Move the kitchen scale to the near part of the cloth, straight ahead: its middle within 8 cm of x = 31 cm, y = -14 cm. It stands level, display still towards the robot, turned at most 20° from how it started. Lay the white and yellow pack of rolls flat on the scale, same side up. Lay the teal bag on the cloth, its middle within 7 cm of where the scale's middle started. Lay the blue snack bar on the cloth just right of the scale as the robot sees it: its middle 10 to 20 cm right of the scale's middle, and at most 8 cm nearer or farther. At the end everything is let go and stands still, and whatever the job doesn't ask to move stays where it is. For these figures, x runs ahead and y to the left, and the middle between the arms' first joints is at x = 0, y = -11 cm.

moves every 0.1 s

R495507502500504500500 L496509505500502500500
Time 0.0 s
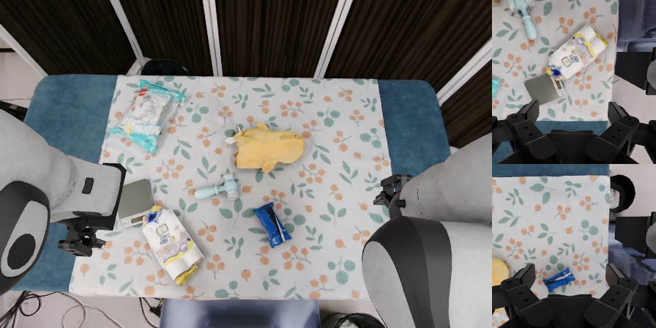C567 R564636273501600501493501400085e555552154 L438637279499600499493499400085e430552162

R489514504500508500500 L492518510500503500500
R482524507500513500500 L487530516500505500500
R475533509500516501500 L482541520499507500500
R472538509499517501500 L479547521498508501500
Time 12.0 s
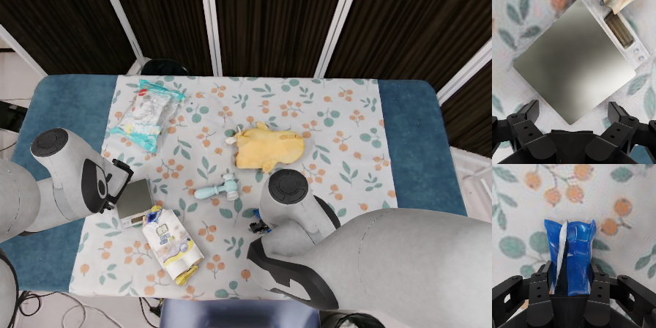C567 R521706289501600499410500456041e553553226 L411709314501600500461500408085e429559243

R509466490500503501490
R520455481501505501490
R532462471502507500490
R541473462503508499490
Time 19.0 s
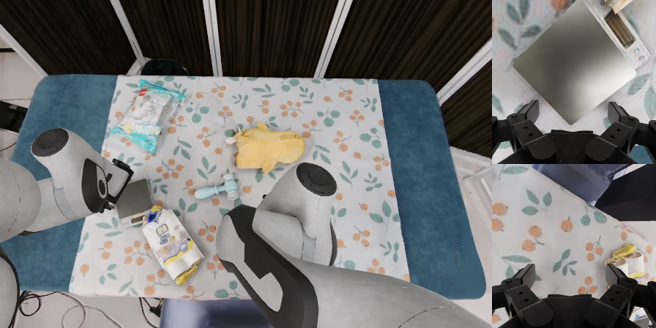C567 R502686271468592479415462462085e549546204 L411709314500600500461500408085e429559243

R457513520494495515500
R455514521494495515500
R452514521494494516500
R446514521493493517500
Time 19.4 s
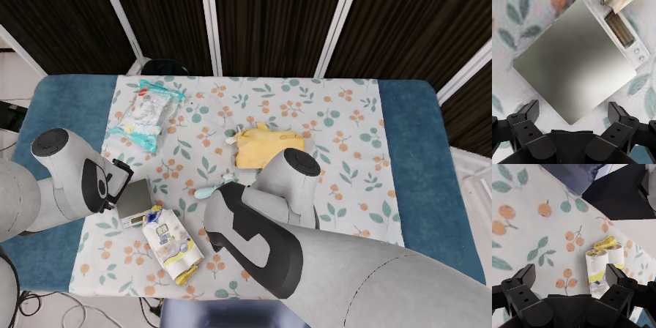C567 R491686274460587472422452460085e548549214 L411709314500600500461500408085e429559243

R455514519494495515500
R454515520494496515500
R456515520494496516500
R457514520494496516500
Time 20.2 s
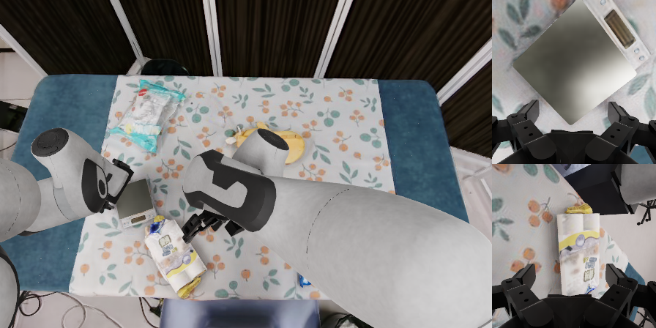C567 R473687279450577460435436458085e546556229 L411709314500600500461500408085e429559243

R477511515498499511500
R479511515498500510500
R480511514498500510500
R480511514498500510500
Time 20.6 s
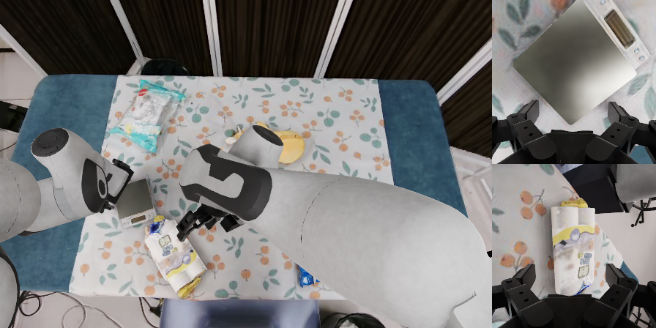C567 R469687280448574458438433458085e545558232 L411709314500600500461500408085e429559243

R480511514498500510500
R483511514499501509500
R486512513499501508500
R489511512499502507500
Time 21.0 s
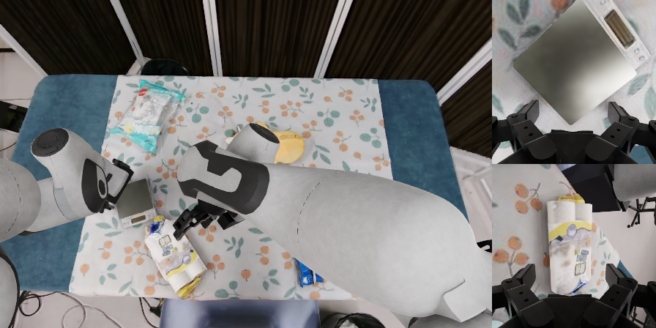C567 R467688281447573456440432458085e545559234 L411709314500600500461500408085e429559243

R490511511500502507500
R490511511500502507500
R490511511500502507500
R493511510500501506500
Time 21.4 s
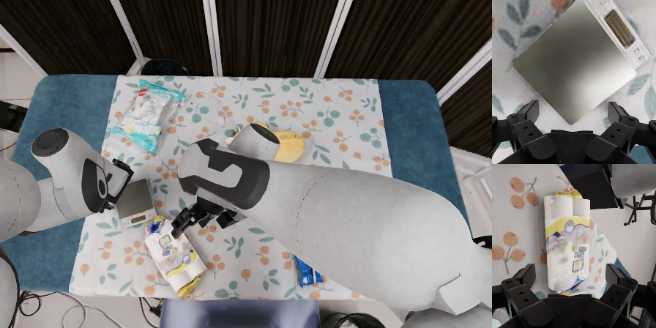C567 R465688282444571457442430459085e545560235 L411709314500600500461500408085e429559243

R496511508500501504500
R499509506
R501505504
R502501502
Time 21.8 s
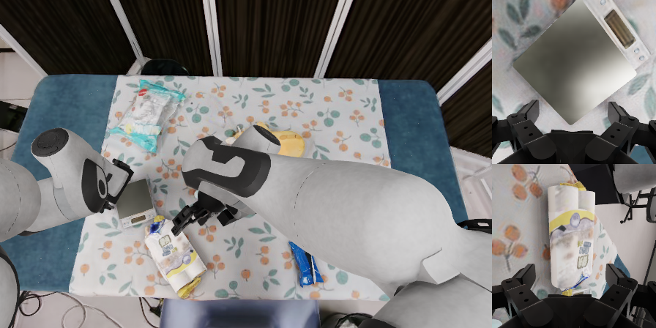C567 R465691284442569457444427460085e545563239 L411709314500600500461500408085e429559243

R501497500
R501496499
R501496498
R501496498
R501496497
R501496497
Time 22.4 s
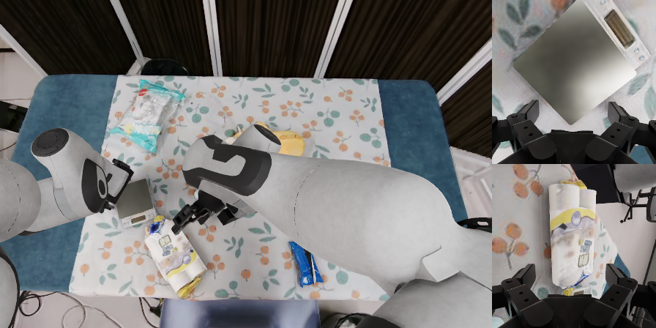C567 R465691284442569457444428459085e545563239 L411709314500600500461500408085e429559243

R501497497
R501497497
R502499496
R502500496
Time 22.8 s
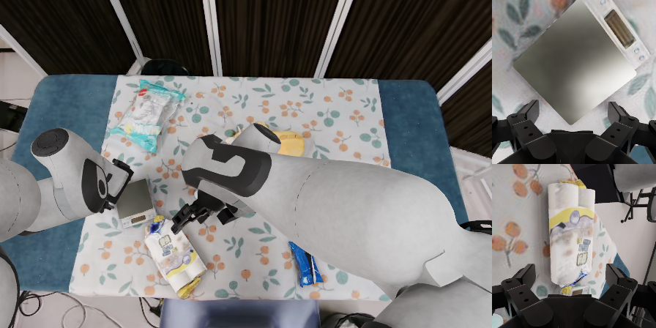C567 R465690284442569458444428459085e545563239 L411709314500600500461500408085e429559243

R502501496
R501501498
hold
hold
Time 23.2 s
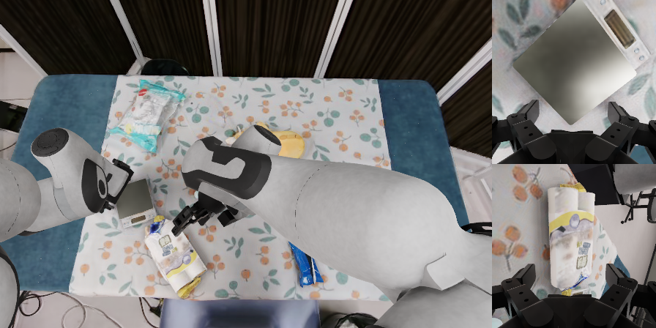C567 R465690283442569457444428459085e545562238 L411709314500600500461500408085e429559243

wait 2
R503501491
R506502481500499500500
R502509474
R498515471
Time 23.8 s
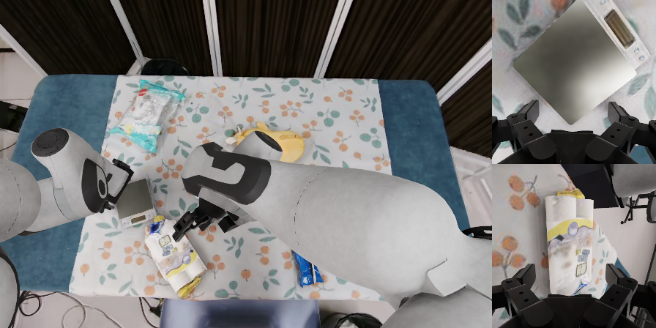C567 R465692279442569457443428460085e545561237 L411709314500600500461500408085e429559243

R492521475
R488523480
R488521487
R486519491
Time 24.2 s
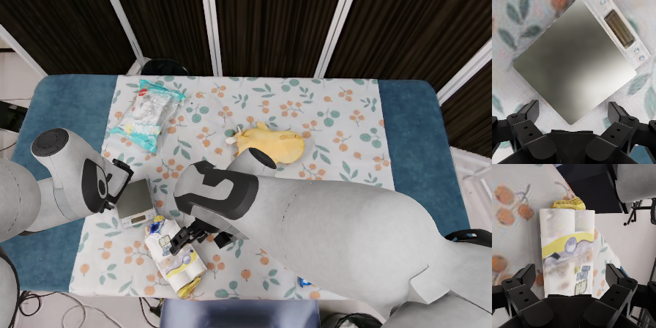C567 R463696272444571457442429459085e543561237 L411709314500600500461500408085e429559243

R486519494
R488517497
R489516497
R489515498500499503500
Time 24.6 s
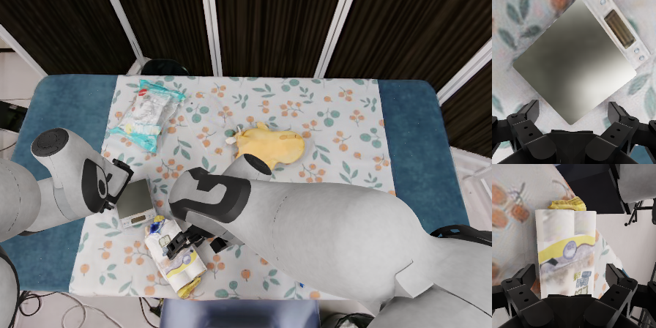C567 R461698270444571458442430459085e542562238 L411709314500600500461500408085e429559243

R489513499500499503500
R489513499500498503500
R489512499500498503500
R489513499500498503500
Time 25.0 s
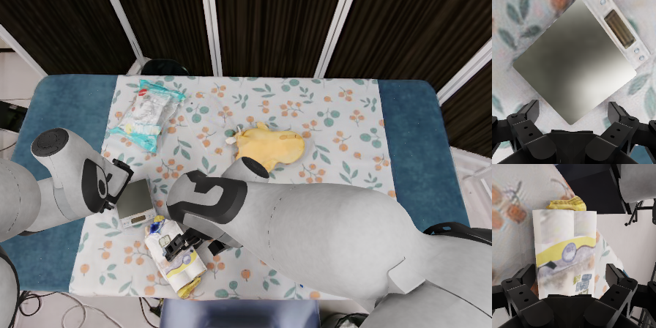C567 R460700269444571458442430459085e541563238 L411709314500600500461500408085e429559243

R489513499500499503500
R490512500500499503500
R491511501500499503500
R492509502499498503500
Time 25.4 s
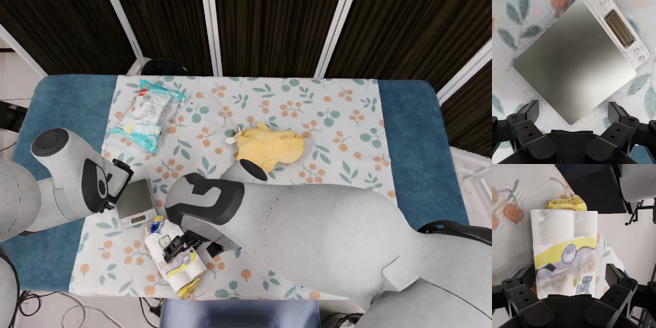C567 R459701269444571458442430459085e541564239 L411709314500600500461500408085e429559243

R492508502500498503500
R492508503500498503500
R492508503500498503500
R493508503
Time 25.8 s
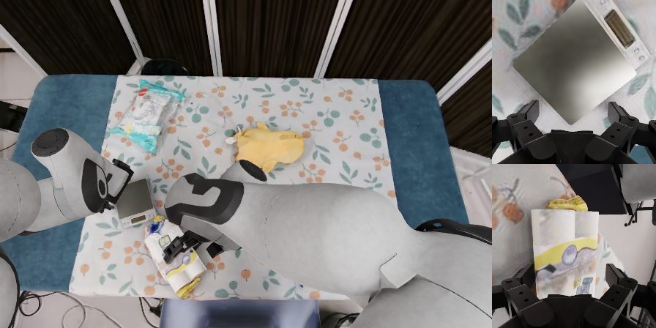C567 R459701269444571457443429458085e540564239 L411709314500600500461500408085e429559243

R493506504
R495504503
R498501503
hold
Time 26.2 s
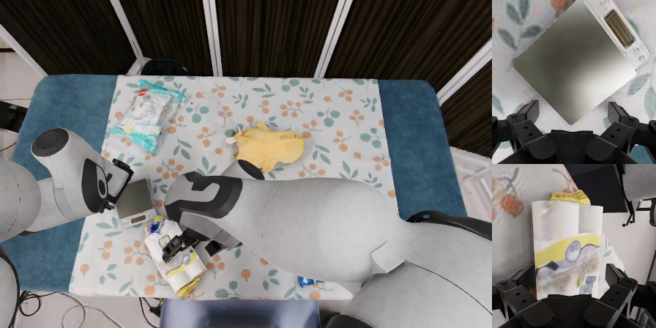C567 R457703269443569457444428458085e540566242 L411709314500600500461500408085e429559243

hold
R501498500
hold
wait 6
R501499499500500499460
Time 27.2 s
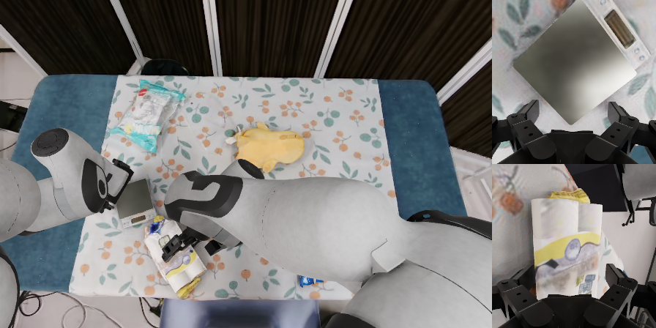C567 R457703270442569457445428458084e540566242 L411709314500600500461500408085e429559243

R501498499500500499460
R501497499500500499460
R501496498499500500460
R501496498499500499460
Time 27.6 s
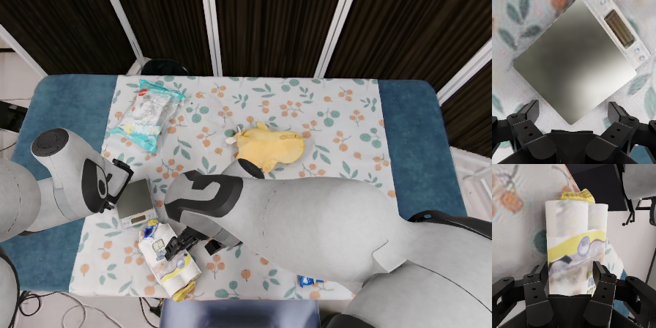C567 R457703270442569457445428458054e540566242 L411709314500600500461500408085e429559243

R502496498499500499460
R502496498499500499460
R502496498
R502496498
R502496498
R502496498
R502496498
R502496498
R502497498
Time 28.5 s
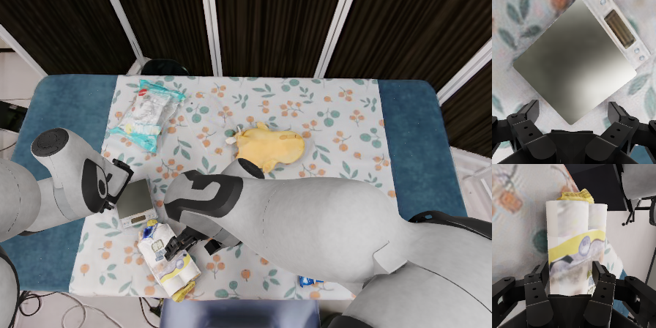C567 R457702270442569457445428458052e540566242 L411709314500600500461500408085e429559243

R502498498499500499460
R502499498500500499460
R502500498500499499460
R502500498
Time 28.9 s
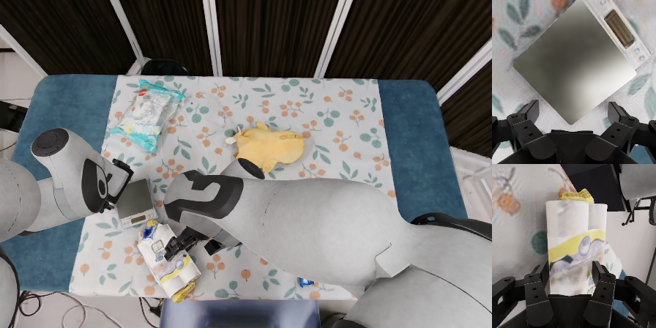C567 R457702270442569457444428459052e540566241 L411709314500600500461500408085e429559243

hold
hold
hold
hold
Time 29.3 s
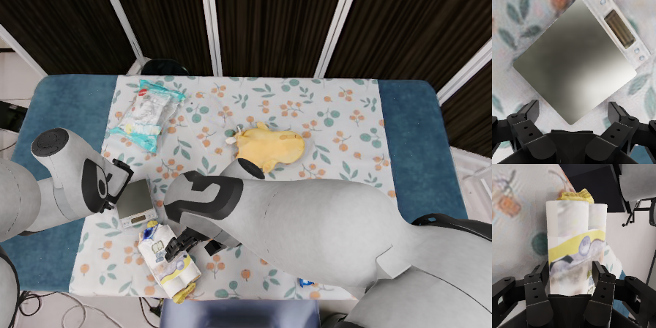C567 R457702269443570456444428459052e540565241 L411709314500600500461500408085e429559243

hold
hold
R500495501
R499489501
R501479501499502502490
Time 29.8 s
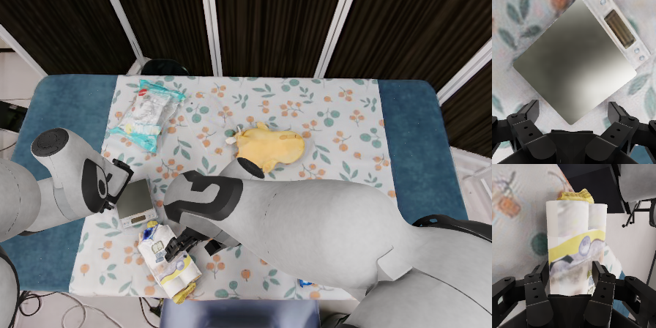C567 R457700269443569456444428459052e541565240 L411709314500600500461500408085e429559243

R502470501499503503490
R508461501498505505490 L505500497
R514454502497508507490 L510499495
R513461502497508507490 L511499495500499500500
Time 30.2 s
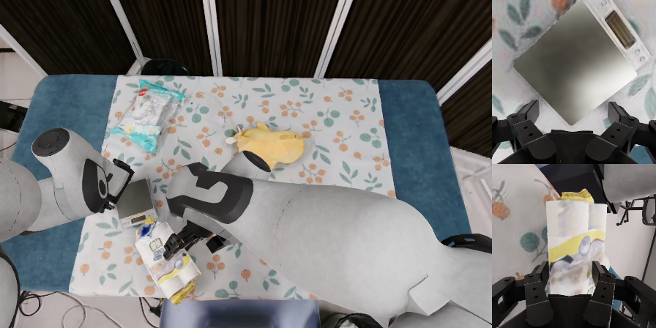C567 R459691269440567456445426461052e543560234 L412709314500600500461500408085e430559243

R522471502498507506490 L517498489
R527481501498506505490 L522497484
R533490500498505505490 L527496478
R536496502499505506490 L531494474
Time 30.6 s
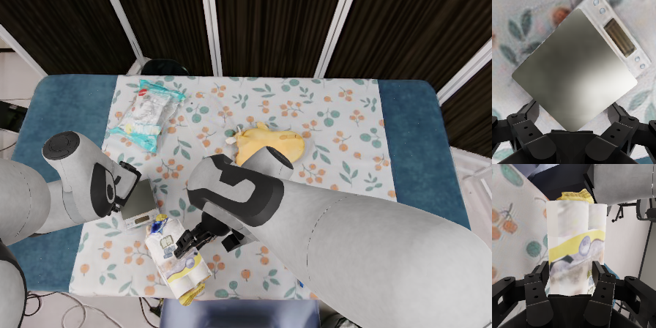C567 R468685269438565456445424466052e547555228 L417710312500600500462500408085e431558243

R538499503500504506490 L534493471
R539499504501504507490 L534492469500501499500
R538499504501504507490 L534492469
R538498504501503506490 L533492469
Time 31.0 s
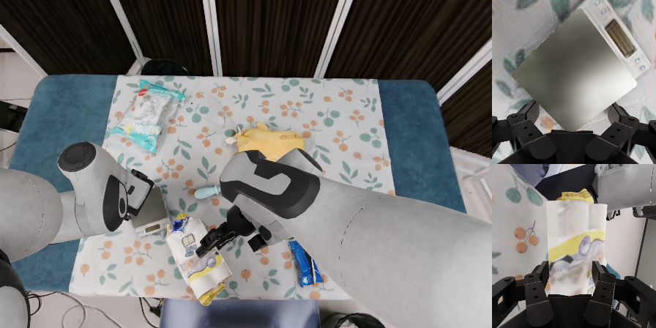C567 R481685270435562457445422470052e551554226 L425710305500600500461499408085e434556239

R538498504501503506490 L534492470500502499500
R539498504502502506490 L534492470
R540499503502501505490 L536492470
R541500503502501505490 L538493469
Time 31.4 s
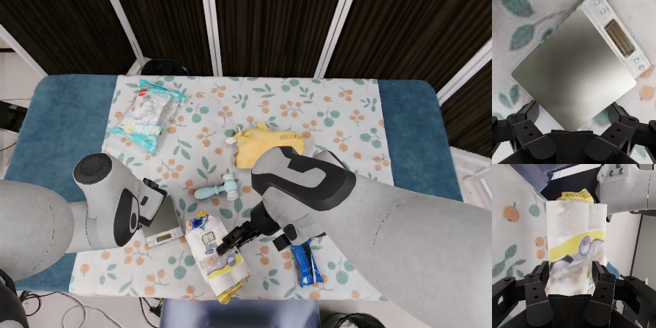C567 R493685270431560459447420473052e554553225 L434710299499600499460499408085e437554236

R541500502502501505490 L542493470
R541500502502501505490 L544493472501502499500
R541500502502501505490 L546493475
R541500503502501504490 L546493476
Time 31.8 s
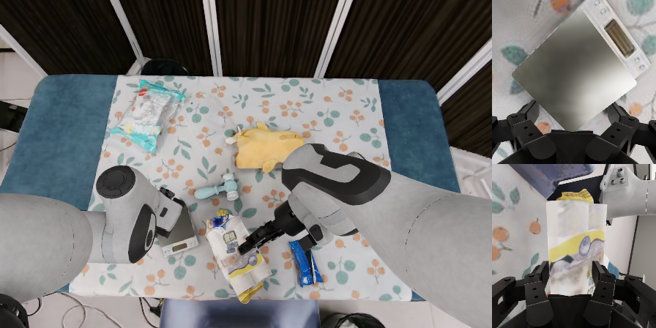C567 R505686270429558459448419475052e558553225 L446710293500600500459499409085e441553233

R541501503502501504490 L545494477
R541501503502501505490 L544494478500502499500
R541501503502501505490 L543494478
R541501503502501505490 L543494478
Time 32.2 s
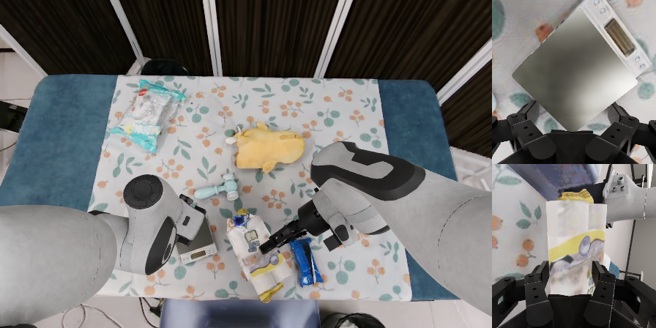C567 R518686270428557460448418477052e562553225 L459710288500600499458499409085e445553231

R540502504502501505490 L543494478
R540502505502500505490 L543495477
R537503506502500505490 L543495477501502499500
R534503508502500506490 L542495477
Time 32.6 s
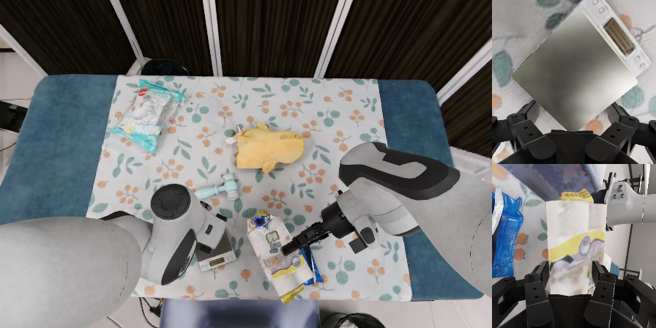C567 R530685269426555461449417479052e566553224 L471710283500600500457500410085e449553229

R522504509502500505490 L541495478
R511505509503499505490 L539495479
R503506508503498505490 L534495482500501500500
R499507507503498504490 L530495485
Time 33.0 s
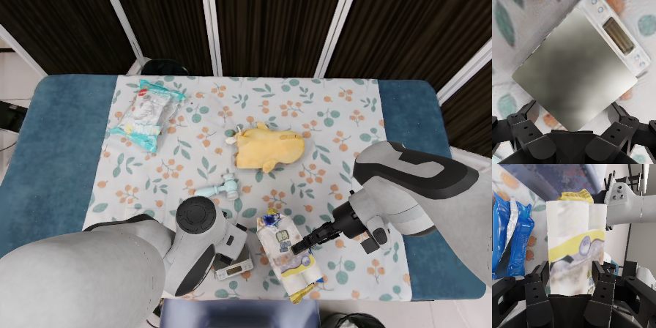C567 R535684270425555462449416479052e567553224 L482710277500600500456500410085e453553227

R499507507502498504490 L528495487
R499507507502498504490 L527495489500501499500
R499507507502498504490 L522495492
R499507506501499503490 L518495494
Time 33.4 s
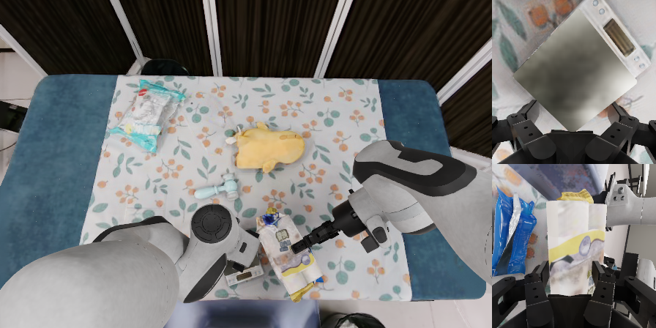C567 R535685270425554462451416477052e568554225 L489710275500600501455501411085e455553226

R499505504 L509493497
R499502503 L503491499
L498482501
R499497500 L495475502
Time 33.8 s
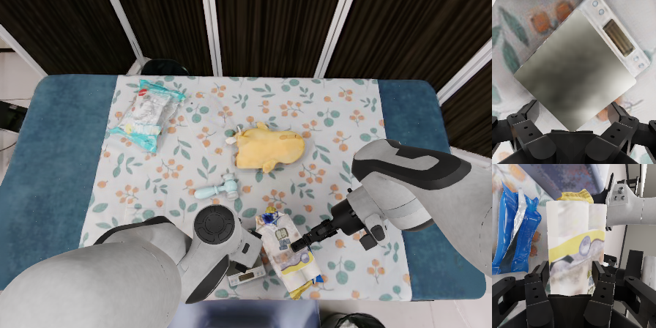C567 R535687272424553462453415477052e569555228 L490709274500600501455501411085e454552225

R499496500 L493469503
R499496499 L491471503
R499497499 L491473502
R500497499 L491477499
